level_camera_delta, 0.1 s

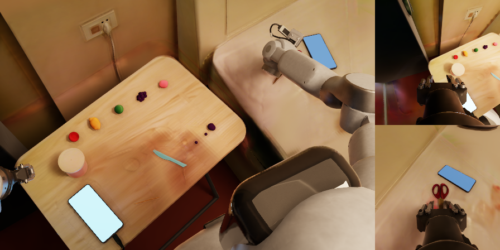R 355 1176 821, 32 82 48, 82 2 -57, 41. L -398 895 306, -13 91 40, 95 0 30, 49. Camera 1187, 0 90 44, 100 0 0

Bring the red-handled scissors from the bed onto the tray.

R501502499499501499459 L500500500500500500501
